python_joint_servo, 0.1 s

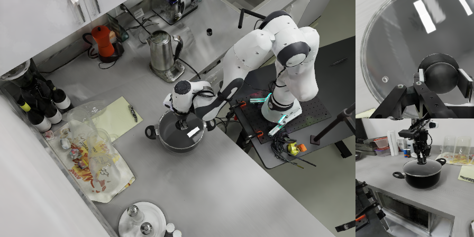R joints -2 14 -6 -131 1 146 -4, 529 -78 149, 0 0 -100, 8 100 0, 47. Camera 780 503 1447, -17 -42 -89, -93 37 0
arm.servo_j([-0.043, 0.252, -0.108, -2.281, 0.013, 2.549, -0.075])
arm.gripper.move(0.047)

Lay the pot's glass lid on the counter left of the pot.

arm.servo_j([-0.043, 0.247, -0.108, -2.277, 0.012, 2.540, -0.075])
arm.gripper.move(0.006)
